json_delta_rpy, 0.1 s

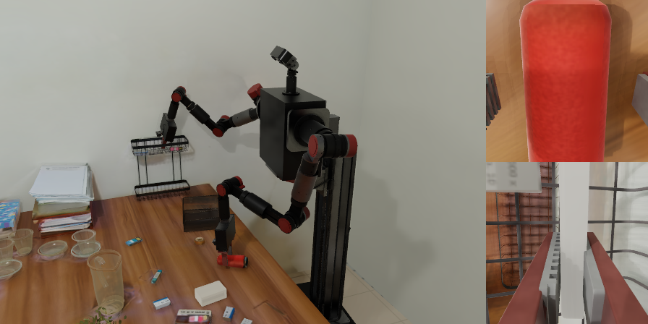R 501 -657 281, 26 -26 -93, 8 -95 29, 9. L 332 104 36, -4 2 -100, -46 -89 0, 70. Base. Head -6 51. Camera 658 1541 978, -25 -91 -34, -97 26 0

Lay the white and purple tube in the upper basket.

{"right": {"grip": 0.33}, "left": {"position": {"x": -0.7, "y": -2.2, "z": -5.4}, "rotation": {"roll": -0.3, "pitch": 0.0, "yaw": -0.1}}}
